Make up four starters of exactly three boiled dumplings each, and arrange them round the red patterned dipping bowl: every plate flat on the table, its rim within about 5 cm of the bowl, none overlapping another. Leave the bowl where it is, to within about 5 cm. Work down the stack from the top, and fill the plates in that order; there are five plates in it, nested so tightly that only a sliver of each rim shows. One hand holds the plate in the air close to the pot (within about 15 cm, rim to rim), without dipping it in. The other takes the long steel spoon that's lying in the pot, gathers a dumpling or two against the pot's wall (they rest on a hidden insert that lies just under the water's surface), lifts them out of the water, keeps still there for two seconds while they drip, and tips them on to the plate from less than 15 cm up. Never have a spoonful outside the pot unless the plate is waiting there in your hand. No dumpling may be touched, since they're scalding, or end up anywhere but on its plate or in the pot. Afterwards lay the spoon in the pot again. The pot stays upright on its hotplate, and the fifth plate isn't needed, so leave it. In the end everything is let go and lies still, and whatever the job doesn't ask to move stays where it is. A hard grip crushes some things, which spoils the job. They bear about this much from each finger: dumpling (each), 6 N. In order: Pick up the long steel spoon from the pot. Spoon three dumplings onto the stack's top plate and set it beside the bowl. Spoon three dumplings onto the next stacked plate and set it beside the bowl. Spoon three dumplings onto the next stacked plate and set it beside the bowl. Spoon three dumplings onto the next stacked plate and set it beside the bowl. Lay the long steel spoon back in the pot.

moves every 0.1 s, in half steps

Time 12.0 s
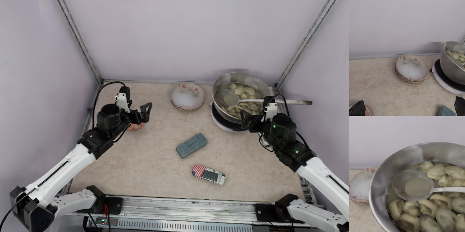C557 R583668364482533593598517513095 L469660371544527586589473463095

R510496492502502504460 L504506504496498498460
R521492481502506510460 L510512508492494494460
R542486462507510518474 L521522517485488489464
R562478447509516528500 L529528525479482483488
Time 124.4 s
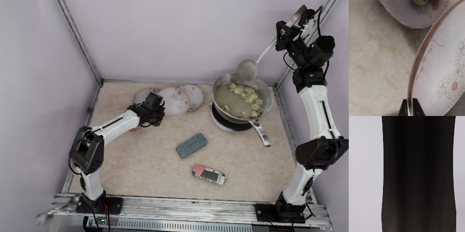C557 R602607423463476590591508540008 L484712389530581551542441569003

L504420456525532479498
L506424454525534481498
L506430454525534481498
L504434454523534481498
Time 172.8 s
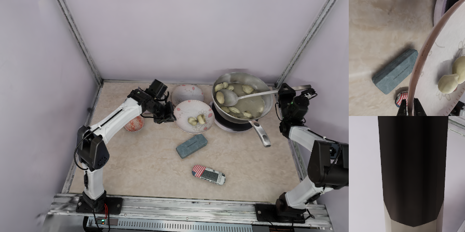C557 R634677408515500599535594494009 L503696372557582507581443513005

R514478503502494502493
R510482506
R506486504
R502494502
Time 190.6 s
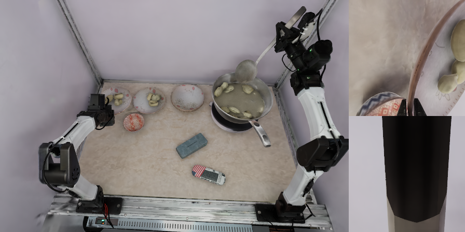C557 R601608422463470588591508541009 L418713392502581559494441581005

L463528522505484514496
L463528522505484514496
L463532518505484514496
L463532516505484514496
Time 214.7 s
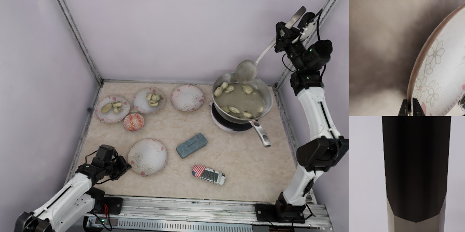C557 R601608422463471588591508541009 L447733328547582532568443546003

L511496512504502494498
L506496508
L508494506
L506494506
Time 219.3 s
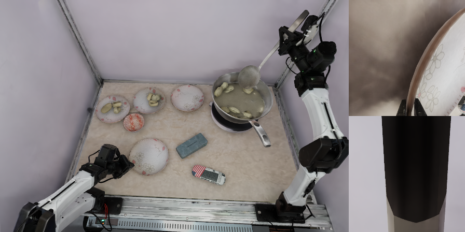C557 R608614423464479591591513539009 L450735330550580533567441545006

R561536469470496509493 L496504496498500502495
R550538466470494509493 L496504494
R539538468474494509493 L496504494
R525550471478494509493 L496504494
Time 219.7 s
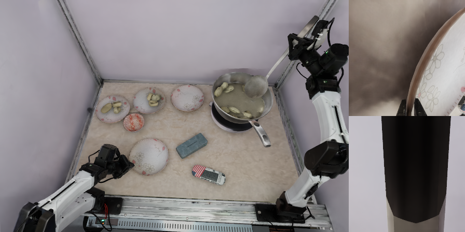C557 R618619420466489593591521536009 L450735330550580533567441545006

R511560475482494507493 L496504494
R491566476488494507493 L498498498
R483554477496496504493 L500490502502502500495
R479532475 L504468508504500500495
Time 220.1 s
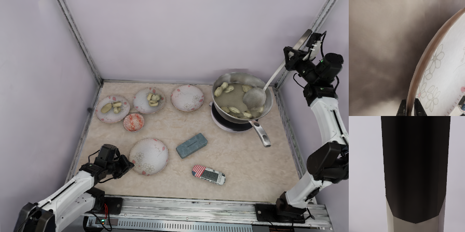C557 R618633418465497594590528534009 L450735330549580533567441544006

R473512475510498500493 L507448514508500498495
R471512477510498500493 L507420516508500498495
R469524485506498500492 L509394522510500496495
R478526495 L513402525512500493495
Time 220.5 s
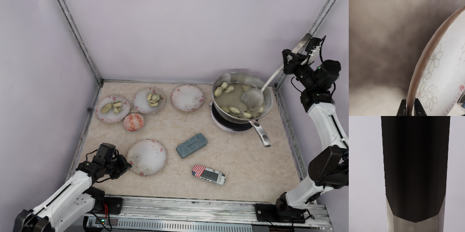C557 R615632414465491593589526537009 L447731328545584529569446548006

R490536494496506502493 L530388539516504489495
R500548492490514506492 L542382548519508485495
R509556486489522513492 L565384565519512485495
R515562483485526519492 L584388580521516483495
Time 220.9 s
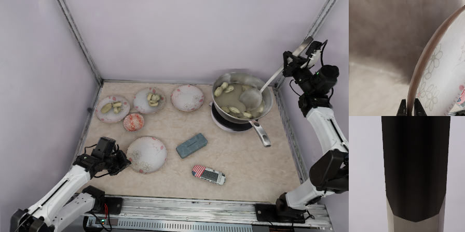C557 R616633411471488595591527531009 L450722330544586526572449547006

R516566489483524519492 L588404582521516483495
R518574493481520523492 L592410588521514481495
R516580495479516527492 L596410594523514479495
R508574500481510521493 L584412586525510477495
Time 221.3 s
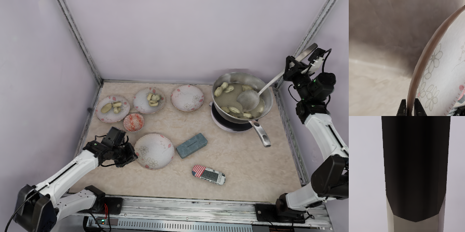C557 R620636408484487598591537520009 L458719335543588518578453543006

R504574500481508521493 L588412588527510475495
R488570507481500517493 L592410588527512473495
R474570509483496517492 L606408595525516473495
R472562511483494513492 L594412586525514473495
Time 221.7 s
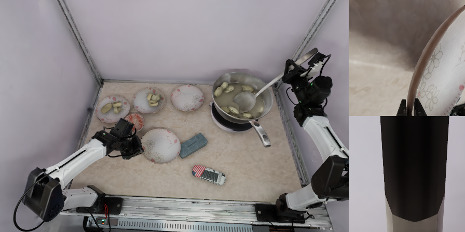C557 R621640407488488599588545516009 L465716342543589516580454539006

R469562513484492511492 L594412582525516473495
R459556522484484507492 L598410578525518473495
R449552530486478505492 L612408585521522473495
R455550530486480503492 L597414572521518473495
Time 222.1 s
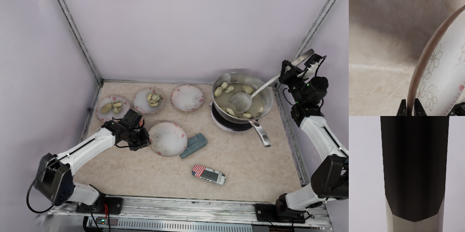C557 R618642408485488598586548518009 L474712351544588515582453534006

R446548535486474501492 L593416566519518471495
R434544539488468499492 L593416562517518473495
R420544546488460499492 L609412571515522473495
R428546537486464499492 L599416562517520471495
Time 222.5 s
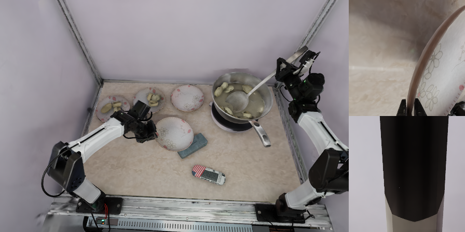C557 R613642413477488596583549526009 L481710358545589512584454529006

R430546535486464499492 L597414556515520469495
R427548531486462499492 L594414552513522471495
R416548538484456499492 L609410563511524473495
R416552536484458501492 L611412565513524471495
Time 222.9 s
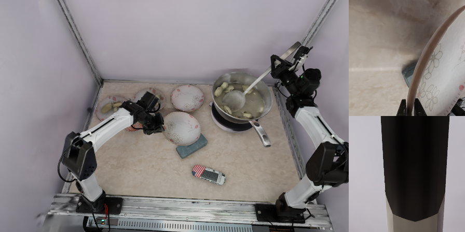C557 R607641417465487593580547537009 L490706365546589509585454523006

R440562537478464507492 L598416550511522471495
R468572540475468515492 L584422536509520472495
R502588546469476523492 L565428521509516474495
R528600549465480532492 L557432515509512472495
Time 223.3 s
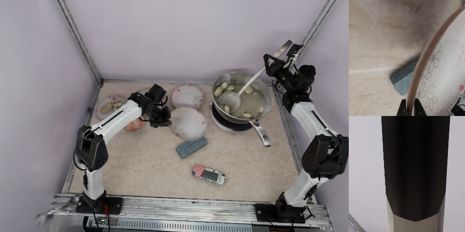C557 R603646422455489589572555543009 L496704370546588506587453519006

R530588539469486527493 L546434508511510471495
R536586534471488529492 L546432508511508471495
R532582533473488531492 L549432512513508471495
R519568527477488527493 L549432514513508469495
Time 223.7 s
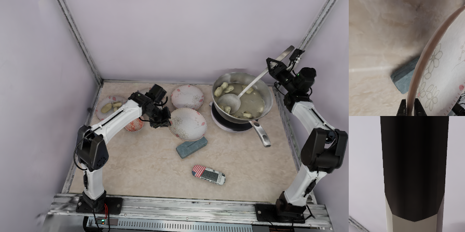C557 R611655427457493590563569536009 L497703370547588505586453518006

R521580529473488533492 L547434514513508471495
R521584527472488537492 L539446512511506475495
R513564519479488531493 L528462509509504482495
R509574520476486537493 L518476507505502488495
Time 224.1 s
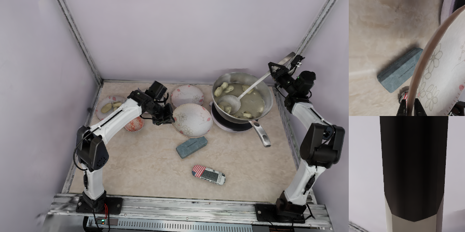C557 R618665431458496591553580528009 L502698371555583506582445514006

R509578518474488541492 L508484504504500492495
R511584520472486545493 L502488502
R513588519470488547493 L498490502
R511578518472488543493 L496492502
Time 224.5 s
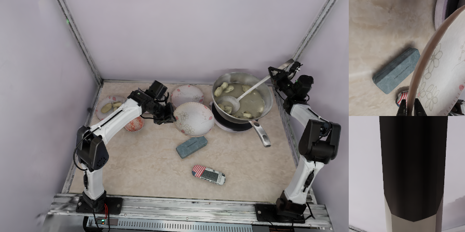C557 R622676434459498591539590519009 L503697371557582507581442513006

R509546516480488535492 L494494500
R511514516487488527493 L494494498
R511492516493488518492 L494496500
R507488512497490514492 L496498498
